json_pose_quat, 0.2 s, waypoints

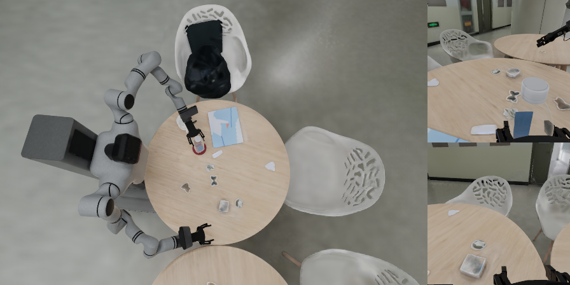R 431 -317 143, 79 23 -57, 28 -96 1, 66. L 317 180 140, 46 -71 -53, -84 -54 0, 60. Camera 445 -219 1503, -2 28 -96, 100 8 0
{"right": {"position": [0.431, -0.317, 0.143], "rotation": [0.063, -0.878, -0.127, -0.458], "gripper": 0.066}, "left": {"position": [0.317, 0.180, 0.140], "rotation": [0.231, 0.769, -0.417, 0.425], "gripper": 0.060}}

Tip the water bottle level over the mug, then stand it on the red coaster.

{"left": {"position": [0.317, 0.180, 0.139], "gripper": 0.066}}
